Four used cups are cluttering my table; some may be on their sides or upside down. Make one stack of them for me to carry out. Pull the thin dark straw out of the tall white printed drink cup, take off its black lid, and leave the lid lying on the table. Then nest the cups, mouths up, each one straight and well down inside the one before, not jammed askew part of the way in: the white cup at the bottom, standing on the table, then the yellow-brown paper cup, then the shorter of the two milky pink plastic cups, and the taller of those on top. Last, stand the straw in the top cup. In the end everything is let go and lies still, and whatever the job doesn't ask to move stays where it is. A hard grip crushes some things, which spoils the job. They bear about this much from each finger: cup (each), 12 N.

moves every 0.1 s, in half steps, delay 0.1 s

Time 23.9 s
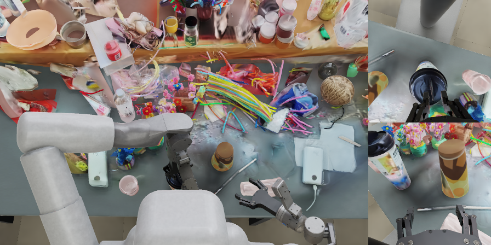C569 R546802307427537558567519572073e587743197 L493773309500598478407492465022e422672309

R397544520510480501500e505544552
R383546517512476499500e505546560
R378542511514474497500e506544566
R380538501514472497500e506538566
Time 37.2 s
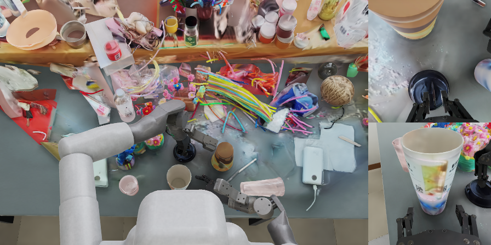C569 R504812308412532534536500593072e593756220 L501818343516598485466492406022e428721314

R510486493 L500482504e498480504
R510486493 L500482502e498478504
R514482491 L498482504
R512486495 L500486504
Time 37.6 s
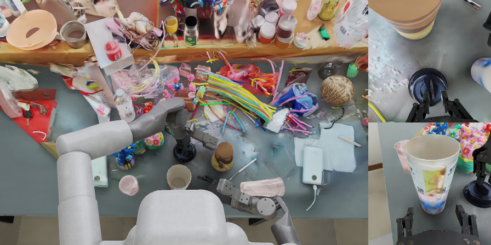C569 R506808307412532534536500593072e595754218 L500814343516597485466491406022e427718315

R506494496 L500494502
R506494496
R506494496
R506494496
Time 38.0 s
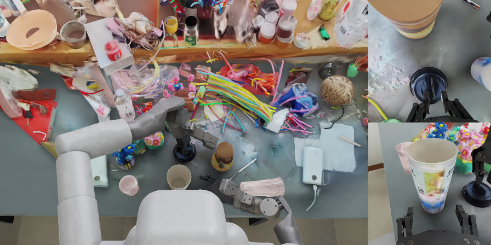C569 R508806307412532534536500593072e596752217 L500813344516598485466492406022e427717315

R504494496
R506494496
R506494496
R504496498
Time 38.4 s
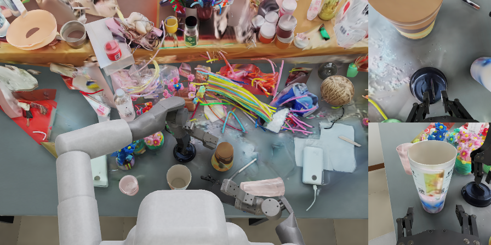C569 R509805307412532534536500593072e597751217 L500813344516598485466492406022e427717315

hold
Le500490502
Le500490502
hold
